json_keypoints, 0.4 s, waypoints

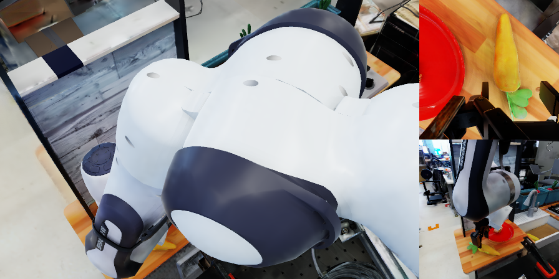R 511 221 175, -1 0 -100, -64 77 0, 63. Camera 154 282 1038, 45 -34 -83, -61 -80 0
{"arm": {"points": [511.6, 220.5, 295.1, 537.3, 188.9, 175.0, 484.1, 252.1, 175.3]}}

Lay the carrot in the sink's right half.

{"arm": {"points": [510.8, 217.4, 246.3, 536.9, 185.9, 126.2, 483.7, 248.7, 126.4]}}
